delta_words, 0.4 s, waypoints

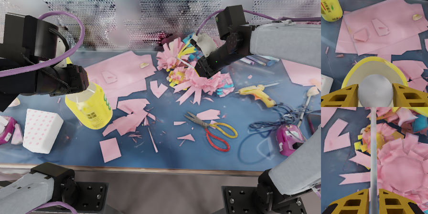R 130 427 471, -35 81 46, 77 -3 64, 6. L -241 342 342, -7 72 70, 99 -4 14, 31. Camera 566, -2 81 59, 100 2 0

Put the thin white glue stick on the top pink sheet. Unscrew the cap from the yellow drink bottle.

R left 69 up 14 away 6 tipaway 4 cw 6 tipleft 2 close 6 L left 10 down 29 near 8 tipnear 2 ccw 3 tipleft 2 close 31
